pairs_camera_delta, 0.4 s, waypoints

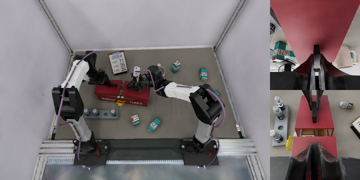R -39 -24 942, -94 0 33, 17 -86 48, 12. L -164 -34 967, 28 45 85, 15 -89 43, 13. Camera 965, -5 -49 -87

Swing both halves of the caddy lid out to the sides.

R: position x=+77 y=-14 z=-59 rotation rx=+0.0 ry=+0.2 rz=+0.5 grip=-6 | L: position x=-85 y=-29 z=-23 rotation rx=-0.9 ry=-3.2 rz=-0.5 grip=-6
